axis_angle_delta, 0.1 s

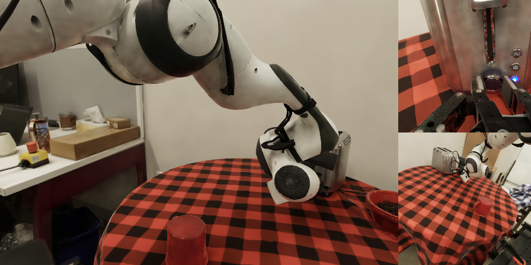R 873 -68 45, 90 20 -37, 16 -98 -15, 27. Camera 129 -316 384, 68 70 -24, 72 -70 1

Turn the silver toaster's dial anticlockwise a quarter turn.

position: -0.2 0.0 0.2; rotation: -0.89 -0.33 0.32 11.1; gripper: 0.0
